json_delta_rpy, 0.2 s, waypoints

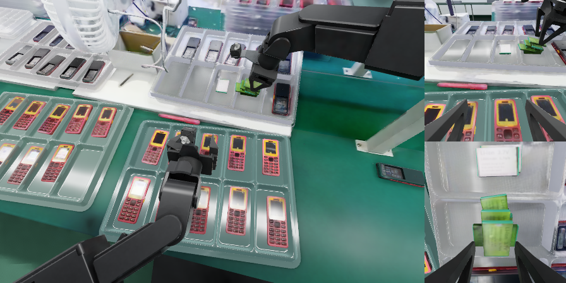R 674 -111 111, 17 16 -97, 96 -26 13, 47. L 474 60 109, 95 -16 -26, -17 -99 0, 70. Base. Camera 217 26 529, 50 0 -86, 0 -100 0

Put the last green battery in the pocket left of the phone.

{"right": {"position": {"x": -13.7, "y": -9.3, "z": 21.2}, "grip": 0.70}, "left": {"position": {"x": 1.0, "y": 0.0, "z": -0.4}, "rotation": {"roll": 0.0, "pitch": -0.1, "yaw": 0.0}}}
